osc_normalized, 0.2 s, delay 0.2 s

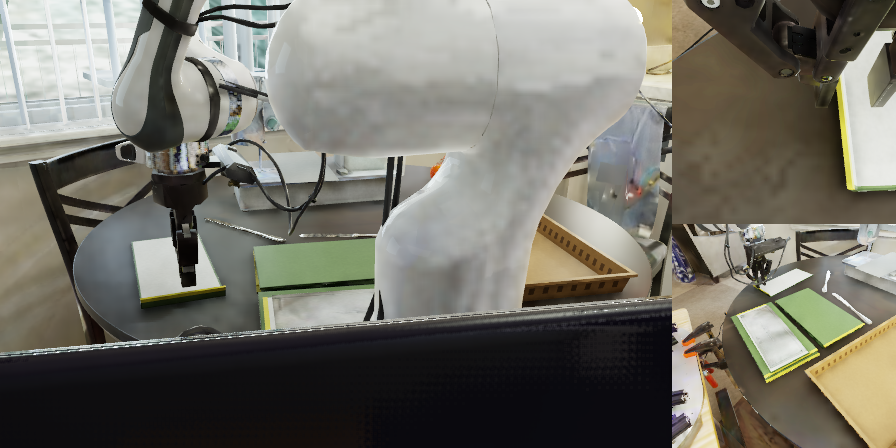R 456 239 49, 0 1 -100, 98 18 0, 27. Camera -407 143 433, 93 -14 -34, -15 -99 0

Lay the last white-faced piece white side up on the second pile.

[-0.001, 0.001, -0.003, 0.000, 0.000, 0.000, 0.38]
